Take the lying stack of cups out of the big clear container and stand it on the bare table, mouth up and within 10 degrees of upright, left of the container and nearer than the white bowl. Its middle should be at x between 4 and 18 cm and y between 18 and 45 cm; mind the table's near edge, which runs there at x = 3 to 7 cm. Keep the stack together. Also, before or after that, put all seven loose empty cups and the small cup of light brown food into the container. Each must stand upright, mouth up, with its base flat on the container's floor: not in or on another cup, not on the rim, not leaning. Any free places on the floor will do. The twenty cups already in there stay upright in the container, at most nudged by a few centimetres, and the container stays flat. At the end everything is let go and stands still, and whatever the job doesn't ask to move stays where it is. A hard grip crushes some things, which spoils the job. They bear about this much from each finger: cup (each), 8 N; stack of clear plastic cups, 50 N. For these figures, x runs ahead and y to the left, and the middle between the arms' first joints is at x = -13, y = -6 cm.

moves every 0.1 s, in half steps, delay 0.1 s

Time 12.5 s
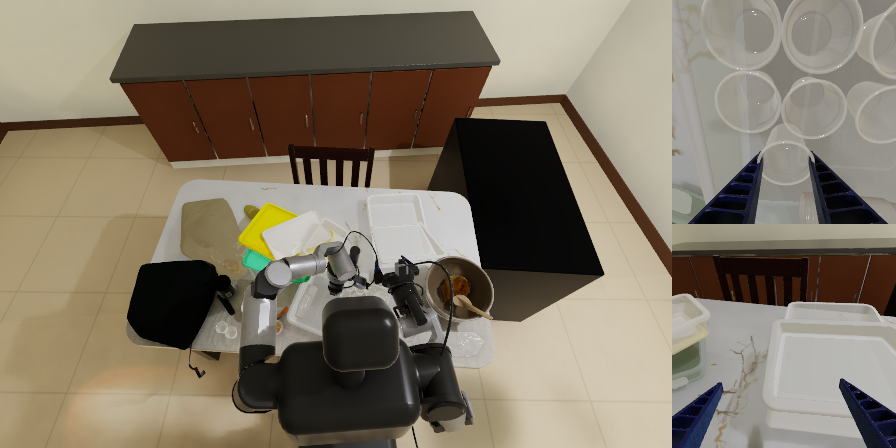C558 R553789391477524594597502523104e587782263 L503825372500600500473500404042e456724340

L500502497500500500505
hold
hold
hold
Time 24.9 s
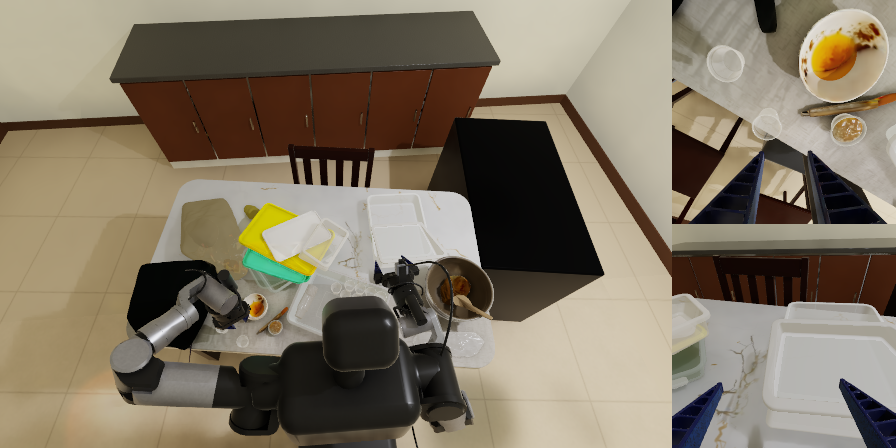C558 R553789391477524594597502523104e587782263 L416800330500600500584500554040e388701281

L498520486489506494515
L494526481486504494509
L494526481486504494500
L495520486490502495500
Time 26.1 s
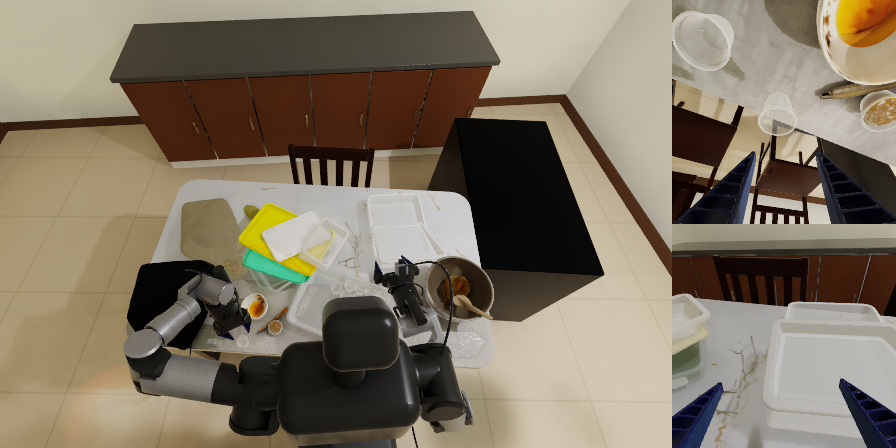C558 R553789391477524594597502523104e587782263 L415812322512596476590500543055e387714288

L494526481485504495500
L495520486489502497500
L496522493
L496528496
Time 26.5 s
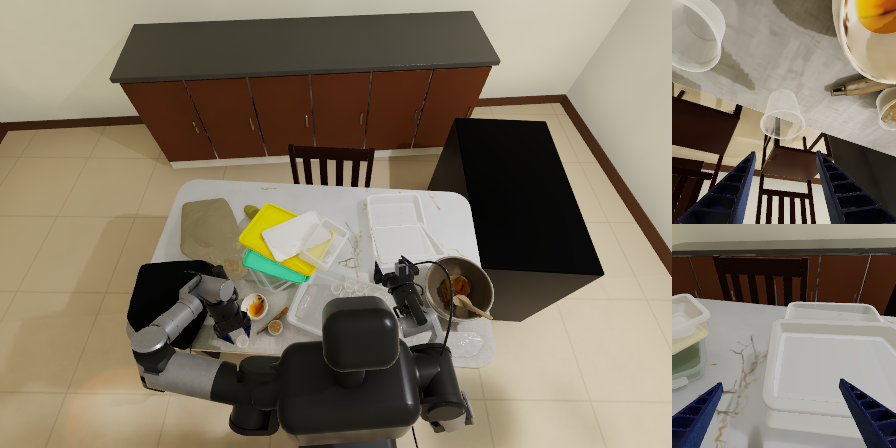C558 R553789391477524594597502523104e587782263 L415816320515593468591500541055e387719291

L496532496
L496528496
L497528497
L497530497
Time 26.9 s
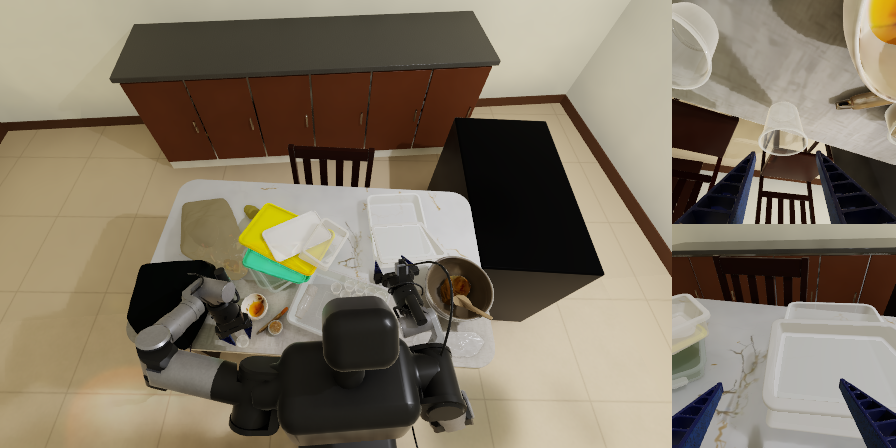C558 R553789391477524594597502523104e587782263 L415821319515593467591500541055e388722292

L496522496
L496514496
L497514497
L499510496500500500495
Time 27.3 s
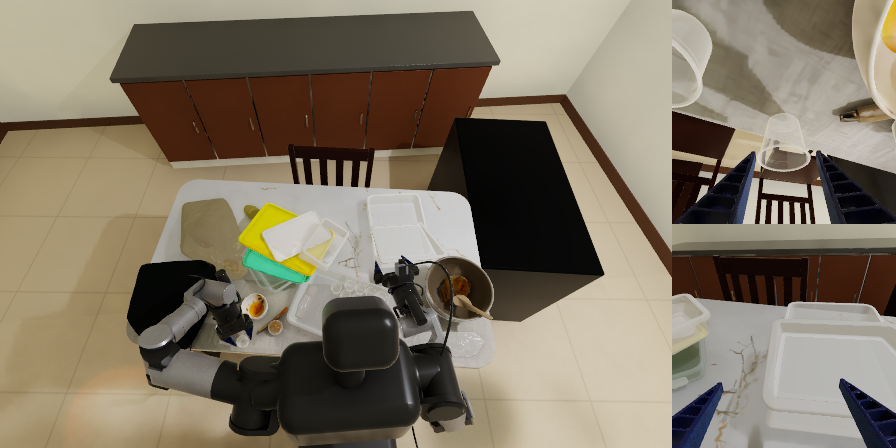C558 R553789391477524594597502523104e587782263 L415825320515593467591500541055e388725293

L496504496500500500495
L496502496500500500495
L496502496500500500495
L497502497499500501495
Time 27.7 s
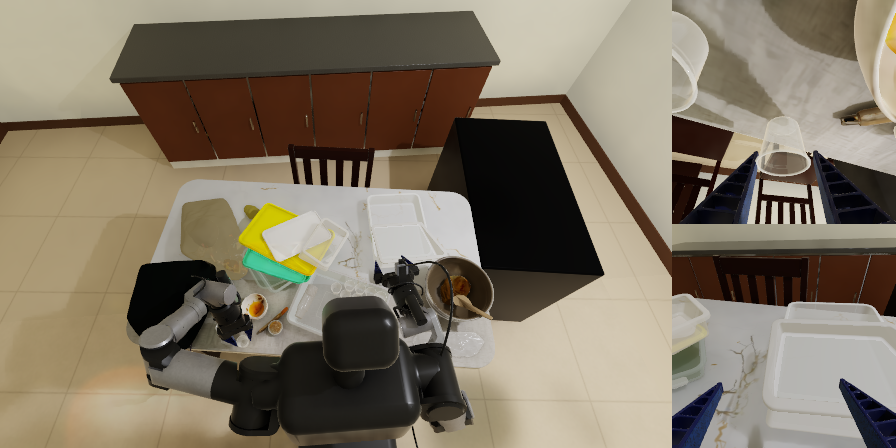C558 R553789391477524594597502523104e587782263 L415826319515593468591499541049e388725293

L497500497499500501495
L499502499500500500495
L497500500500500500495
hold
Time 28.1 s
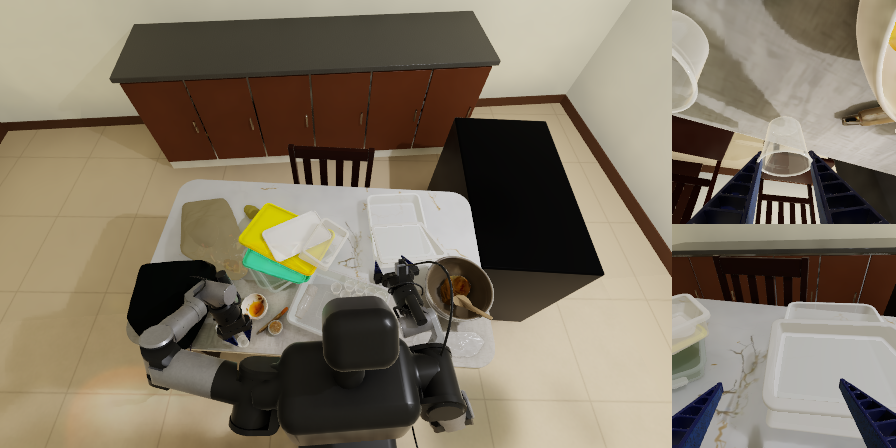C558 R553789391477524594597502523104e587782263 L415826319515593468591500541042e388725293

hold
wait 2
L500488500
L500476500
L503470503
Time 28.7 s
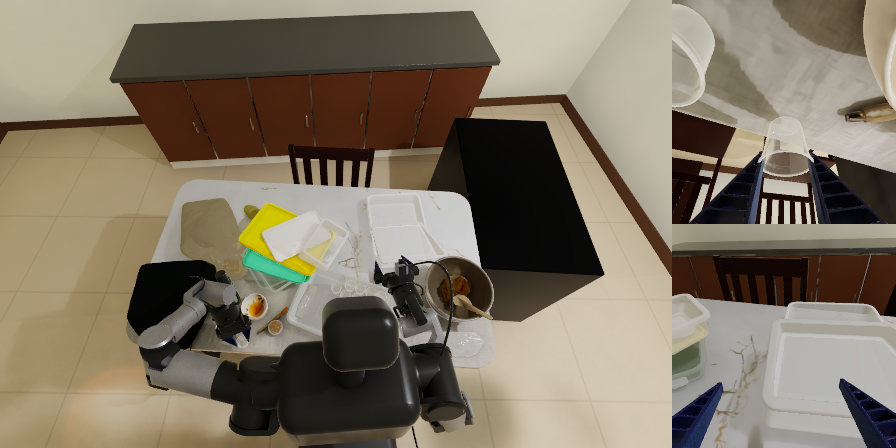C558 R553789391477524594597502523104e587782263 L414825318515593467591500541040e388724292

L503470506
L501470504
L501470504
L503480503
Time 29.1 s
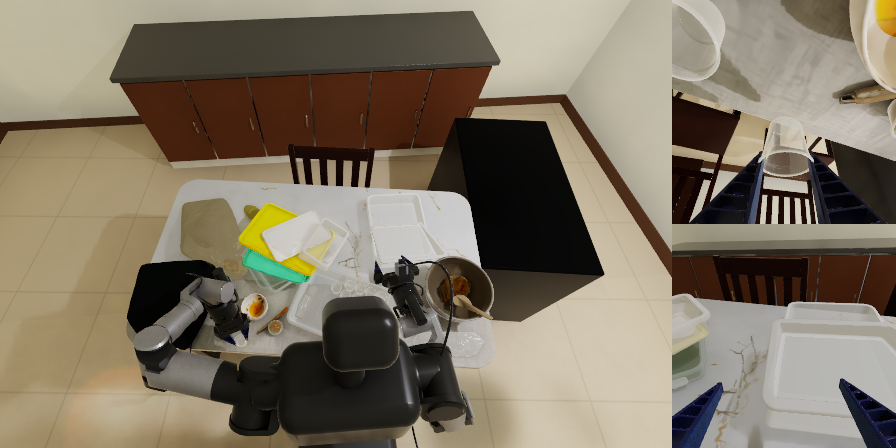C558 R553789391477524594597502523104e587782263 L414819318515593467591500541040e387721291

L504480504
L505474503
L505468506
L505468506501504499500
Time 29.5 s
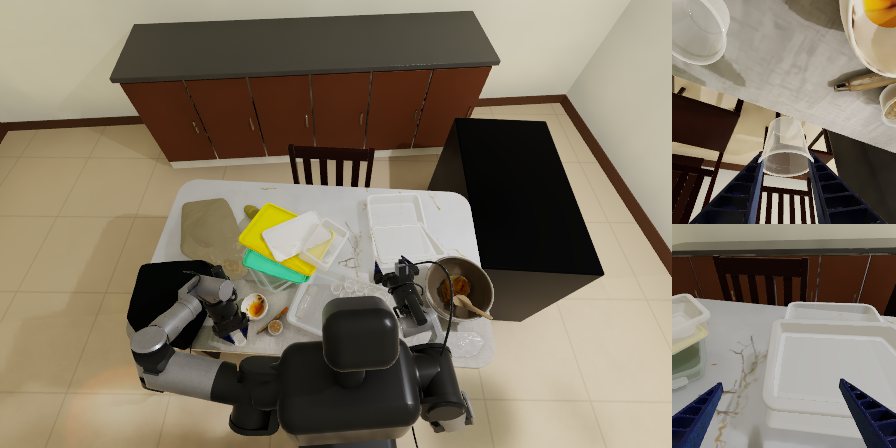C558 R553789391477524594597502523104e587782263 L415814318515593467591500542040e387718290

L505470506
L504476504
L511478506501504501500
L518478508501506501500
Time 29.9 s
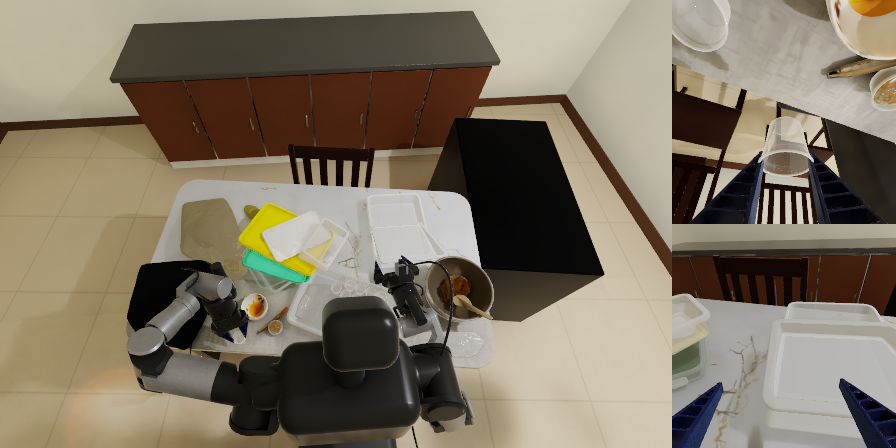C558 R553789391477524594597502523104e587782263 L415809319514593466592500540040e387715290

L523478511501508499500
L523480511501508499500
L523480511501508499500
L517486507
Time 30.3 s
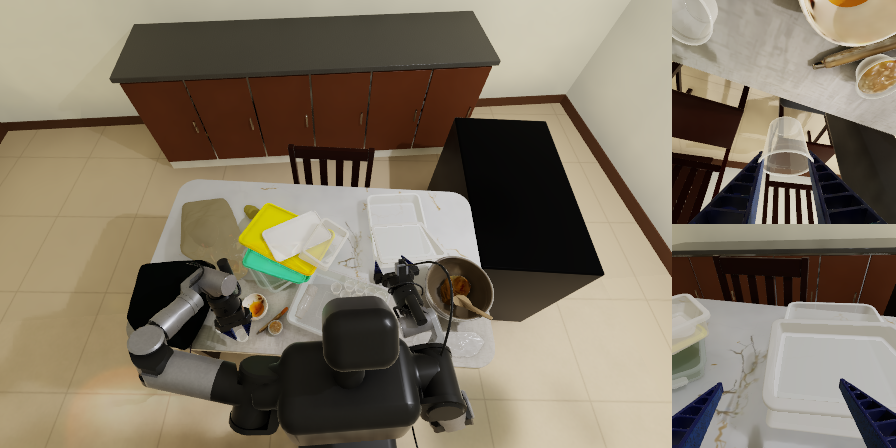C558 R553789391477524594597502523104e587782263 L419804320513593466593500536040e388715291

L510494505
L503498503
L503498503
L503498503
L503498503
hold
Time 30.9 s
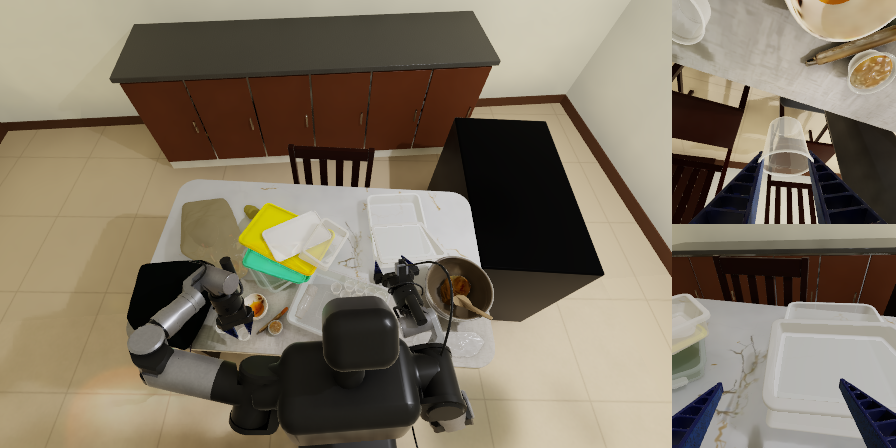C558 R553789391477524594597502523104e587782263 L420803321512593466594500534040e388715292

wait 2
L510502505e501506507
L532508517499504496500e507518523
L562512533500510492500e516534548
L588514545499512490500e529544568
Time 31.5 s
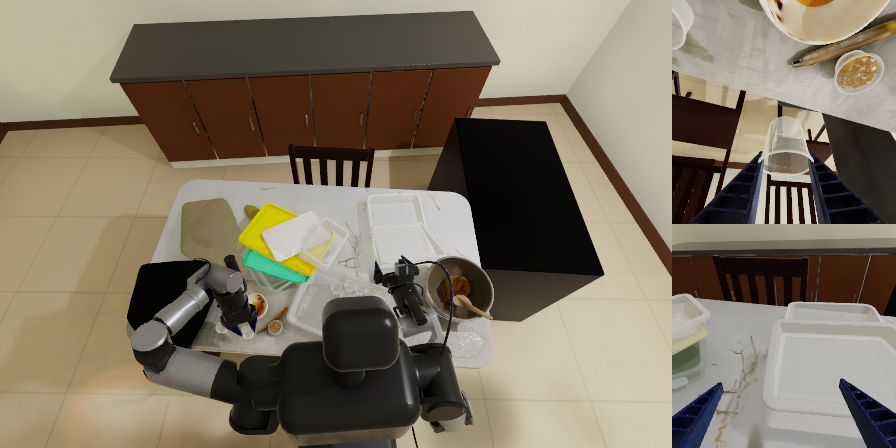C558 R553789391477524594597502523104e587782263 L426804323514593466595498532040e390718296

L610512551499518490500e545548586
L626506551499524493500e562544600
L632500546500528497500e581534605
L630494537501530501500e596520602
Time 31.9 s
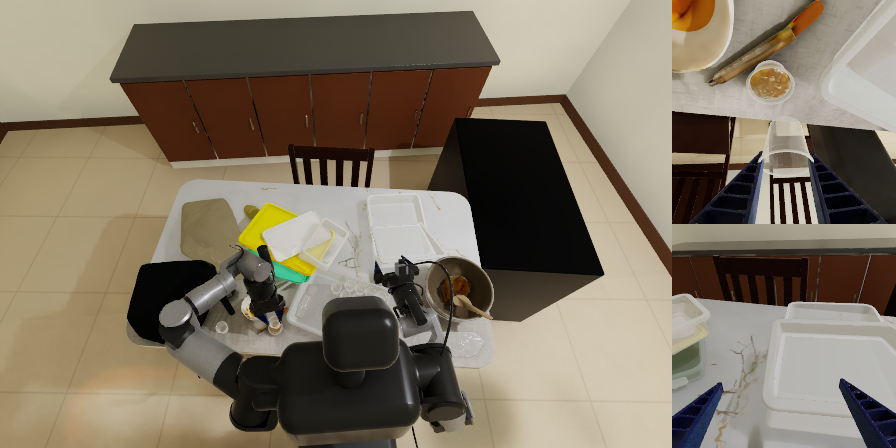C558 R553789391477524594597502523104e587782263 L450806333515592463598492518040e400726313

L622490528503530506500e604508592
L605488519504528510500e605498578
L584490510505524512500e595492558
L560492508507520510500e576490540
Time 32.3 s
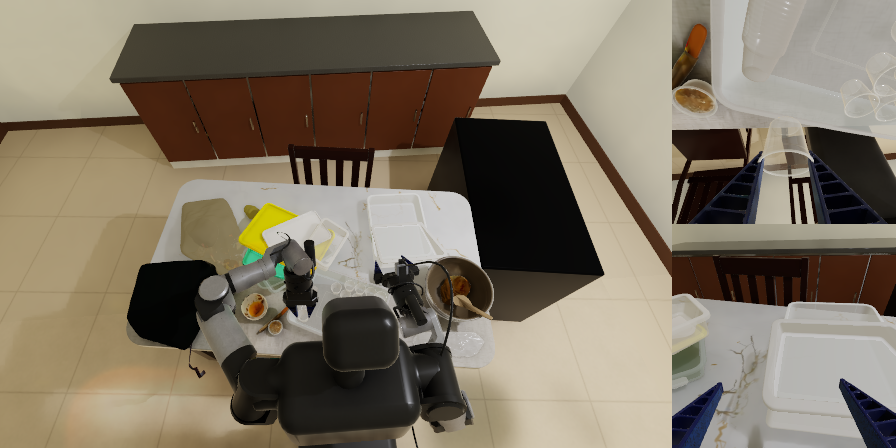C558 R553789391477524594597502523104e587782263 L475804338503593462600496497040e419729331

L534496505504512507500e546492521
L510500502e518496508
hold
hold
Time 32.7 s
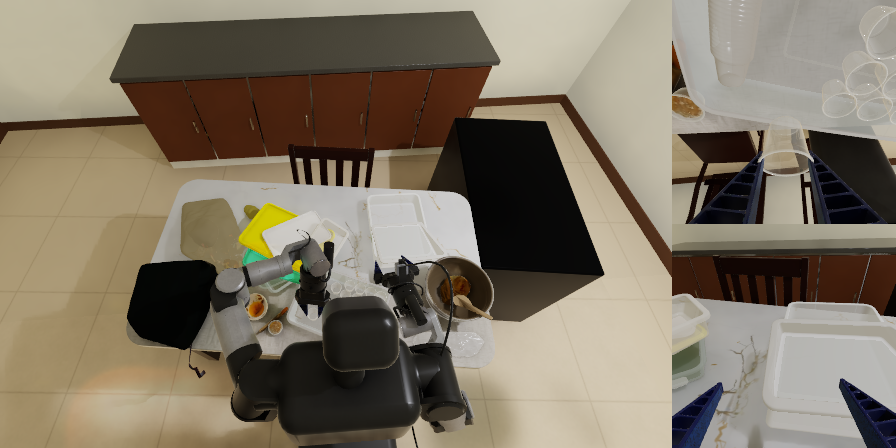C558 R553789391477524594597502523104e587782263 L481803338497593464599500489040e429727335

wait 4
L500512500
L500524500
L500530497
L500530494e504500502
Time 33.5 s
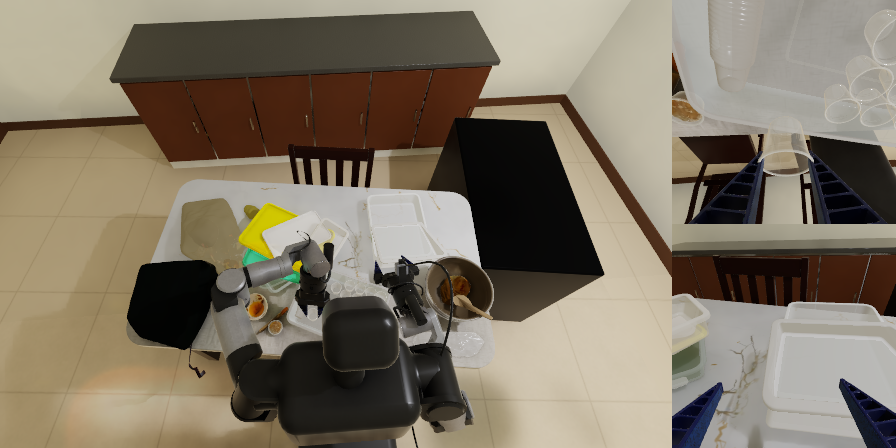C558 R553789391477524594597502523104e587782263 L481805338496593464600500490040e429728335

L500530497e504498502
L499530501
L500530500
L500530497
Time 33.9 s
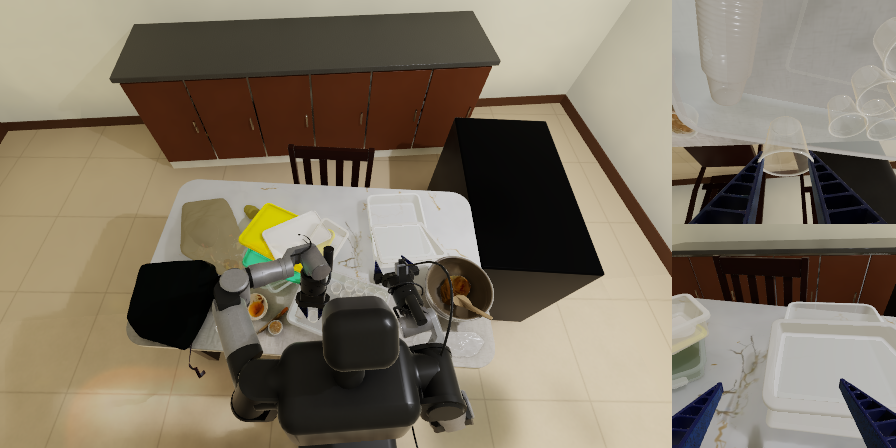C558 R553789391477524594597502523104e587782263 L481811338496593465600500490040e430729336

L500530497
L500532497
L500532497
L501530499
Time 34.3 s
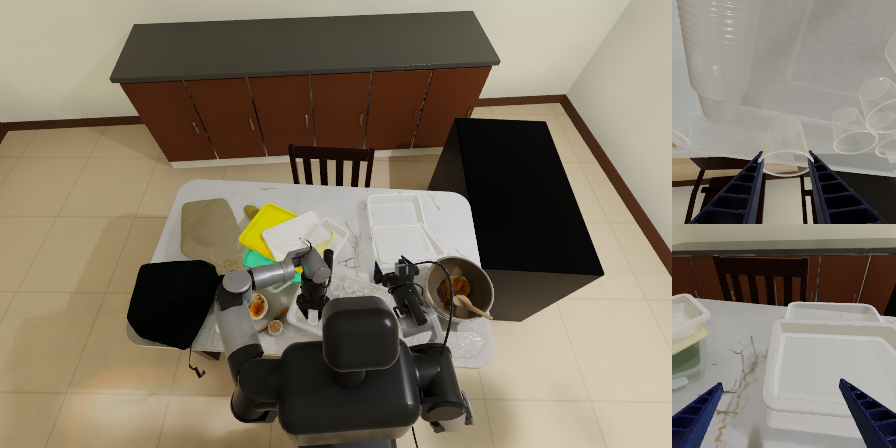C558 R553789391477524594597502523104e587782263 L481817338496593464599500490040e431732335

L501530499
L500532497
L500522497
L500514497
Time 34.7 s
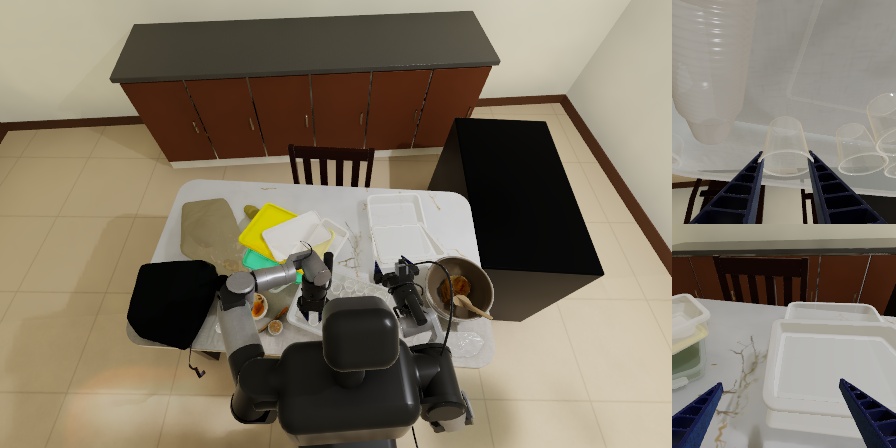C558 R553789391477524594597502523104e587782263 L481823338496593464600500490040e432735335

L501512499
L501510499500500500508
L501504499500500500508
L501502499500500500505
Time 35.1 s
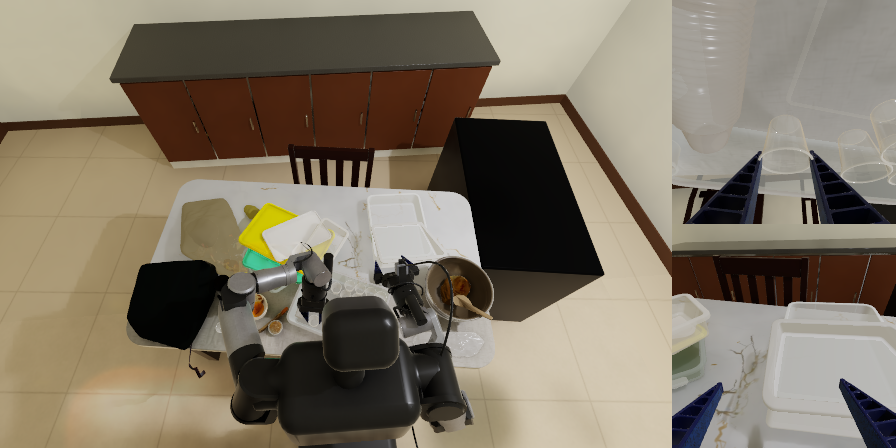C558 R553789391477524594597502523104e587782263 L481825338496593464600500490045e432736335

hold
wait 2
L500490497
L500478500
L500468503
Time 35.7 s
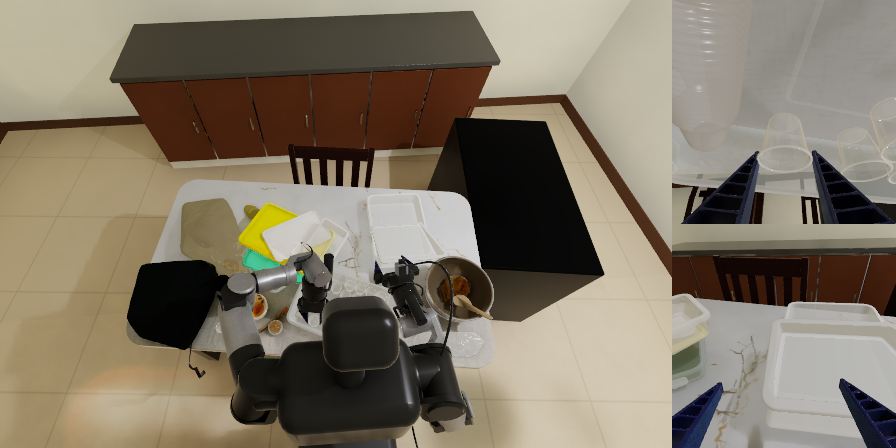C558 R553789391477524594597502523104e587782263 L481824337496593464600500490048e432736335

L501466504
L501468501
L501468501
L500478503
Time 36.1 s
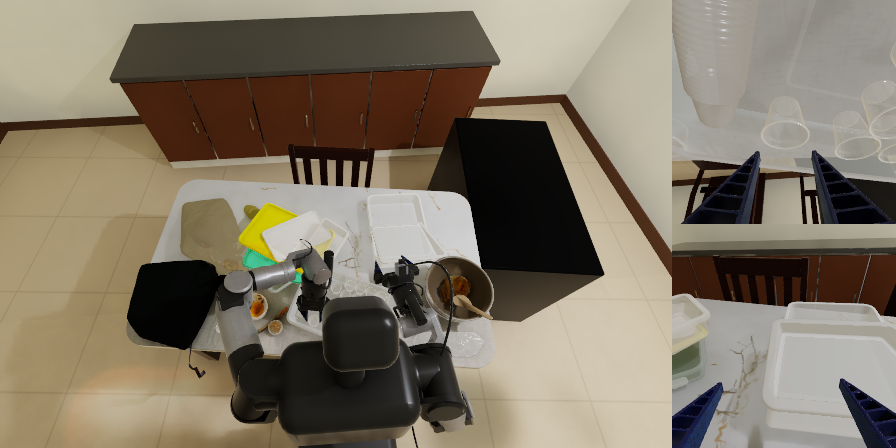C558 R553789391477524594597502523104e587782263 L481818337496593464600500490048e431733335

L494480503501504499521
L489476499500508497521
L487470501500510497512
L486472499503510497500
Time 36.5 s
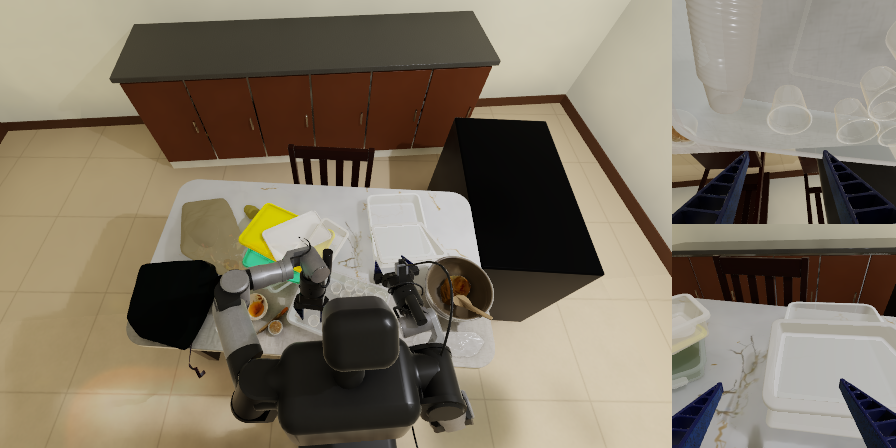C558 R553789391477524594597502523104e587782263 L479814337496593464599499487067e429730335

L486472499503510497500
L486472499501510499500e489468499
L487470501500510497500e490466498
L489482502501508499500
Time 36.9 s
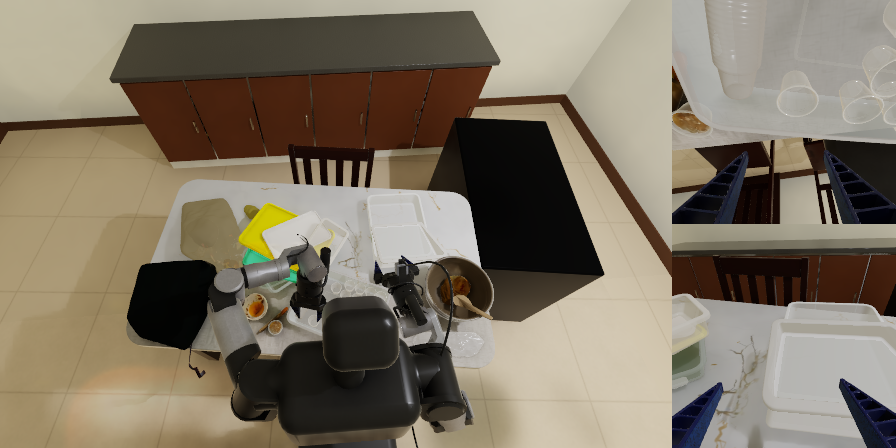C558 R553789391477524594597502523104e587782263 L477808337495594465598498480068e426726335

L494492503
hold
hold
hold
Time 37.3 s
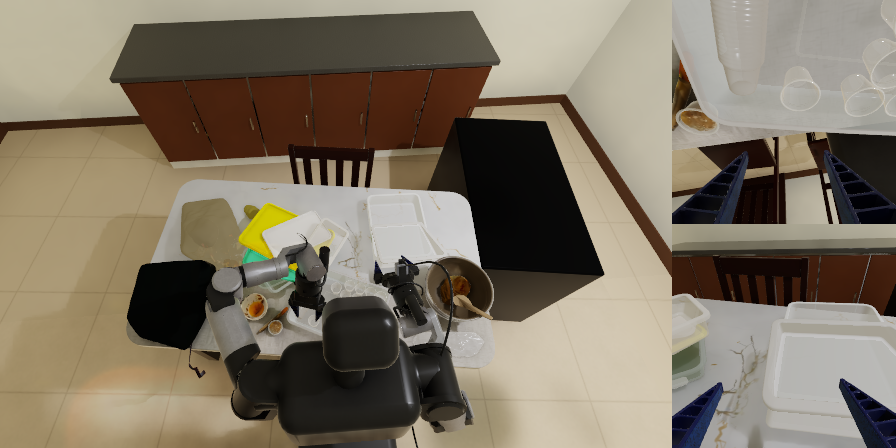C558 R553789391477524594597502523104e587782263 L476807337494594466597498477068e426724334

L496500501e496498498
L491502502503506497500e493496498
L484506506504514496500e488494495
L478508509506522495500e486492494
L473510508507526493500e481488490
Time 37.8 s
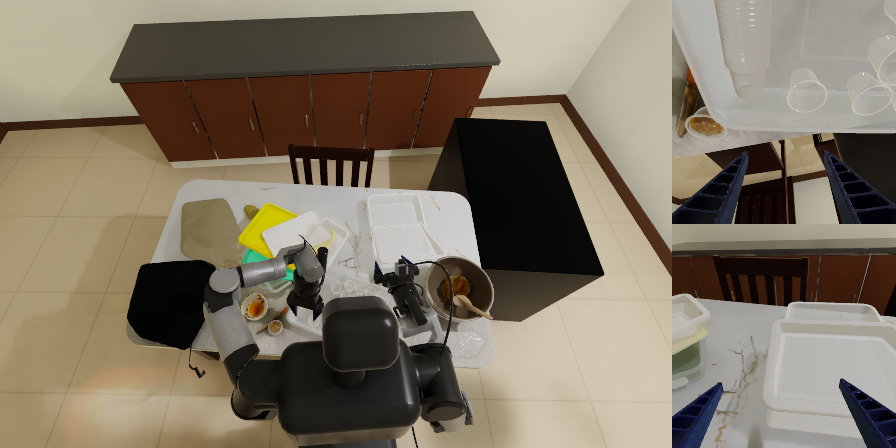C558 R553789391477524594597502523104e587782263 L473807338494595468595496470068e424723334

L465510509509532492500e475484487
L460510509509538492500e473484484
L459512508509542492500e471482483
L457512506508546491500e470482481
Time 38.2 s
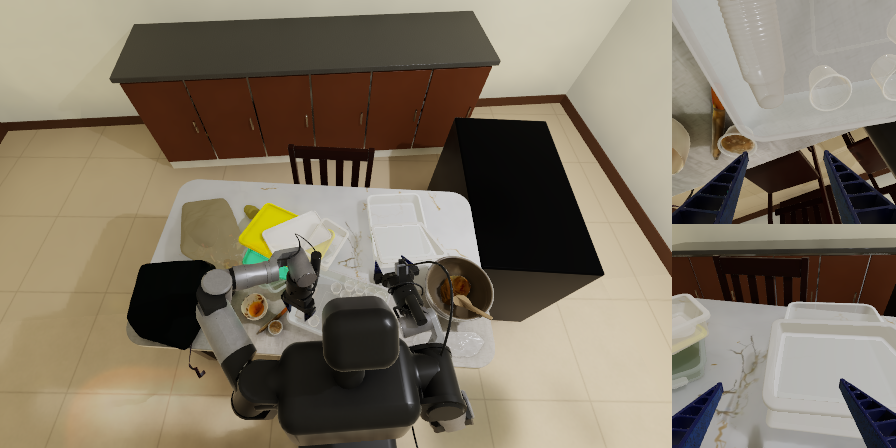C558 R553789391477524594597502523104e587782263 L466809340493597476584493446068e419720331

L456510505508550491500e467480478
L455510503509552492500e465478475
L456508499508556491500e465478473
L459506493506556492500e466478471
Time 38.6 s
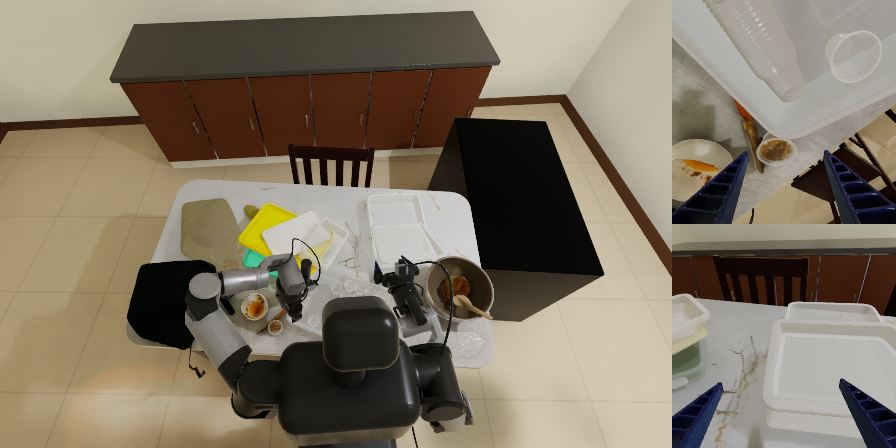C558 R553789391477524594597502523104e587782263 L457812341492599485557492418068e412716326

L462506491506556492500e468480470
L468506488505558493500e469480469
L471504486505556493500e472482469
L478502482503552492500e471482467
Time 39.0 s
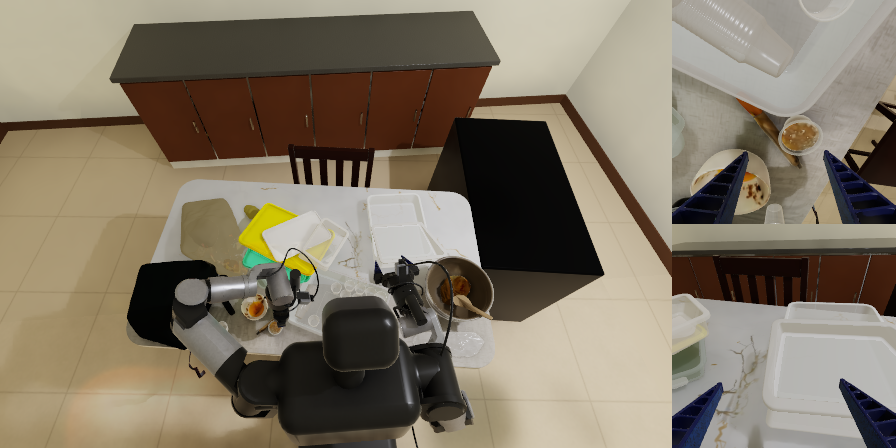C558 R553789391477524594597502523104e587782263 L449813340493600493517494402068e405712320

L480500480502550493500e473484467
L485500481503548495500e478486469
L490500480503542495500e479486471
L494500478502538493500e482488473
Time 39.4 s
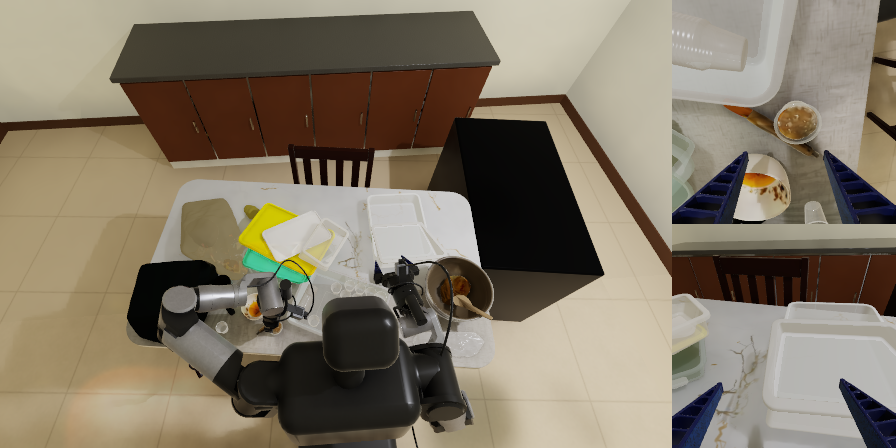C558 R553789391477524594597502523104e587782263 L446813336496600497480497402068e400709314

L497498484503532495500e484490476
L498498486502524496500e490492482
L501500489500518497500e492494488
L500500494501510499500e496496493
